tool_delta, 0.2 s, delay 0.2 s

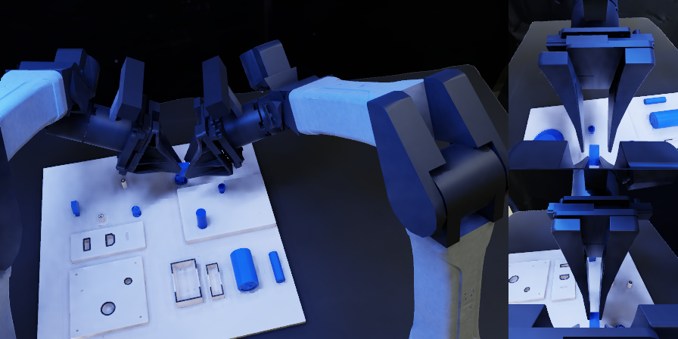R -99 622 501, -91 40 -9, -10 1 100, 29. L -129 620 501, 88 47 8, 9 0 -100, 9. Camera 725, 0 78 62, 100 0 0

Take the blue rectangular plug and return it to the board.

R497503501498499500499 L500500500500500500491
